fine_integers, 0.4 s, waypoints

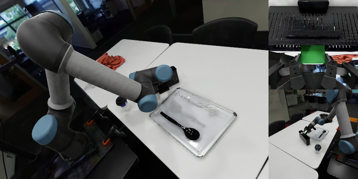R 631 -70 143, 41 71 -57, -87 50 0, 50. Camera 196 -630 677, 31 72 -62, 66 -63 -40
63144,-7000,14269,-11223,19435,5788,5029

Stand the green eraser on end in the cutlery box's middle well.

63075,-6933,13573,-11192,19550,5897,1126
